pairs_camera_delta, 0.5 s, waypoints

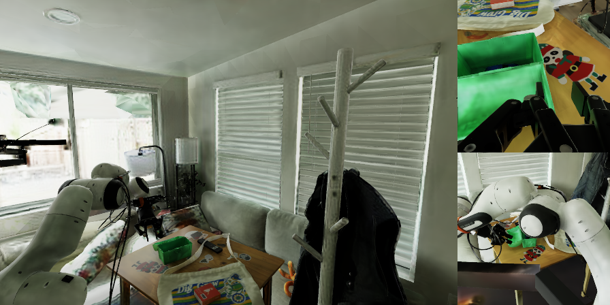R -359 398 1112, 42 58 -70, -90 13 -43, 37. Camera 609, 0 -99 -13

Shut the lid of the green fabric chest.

position x=-8 y=+9 z=+19 rotation rx=-9.2 ry=-9.3 rz=-1.5
